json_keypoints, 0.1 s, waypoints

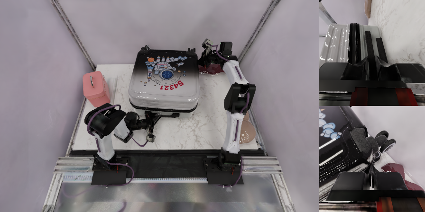R 619 -216 168, 56 74 -38, 80 -60 1, 0. L 264 39 69, 22 -96 -18, -15 15 -98, 26. Camera -113 13 856, 50 3 -87, 1 -100 -3
{"right": {"points": [551.7, -304.9, 213.9, 610.8, -210.4, 168.2, 626.8, -222.4, 168.5]}, "left": {"points": [237.4, 154.2, 90.1, 261.0, 42.6, 46.3, 267.7, 35.8, 91.0]}}

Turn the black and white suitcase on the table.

{"right": {"points": [495.8, -330.6, 212.0, 543.4, -227.8, 171.2, 560.9, -237.4, 172.3]}, "left": {"points": [241.7, 138.6, 90.7, 261.5, 23.8, 60.0, 261.8, 20.4, 79.7]}}
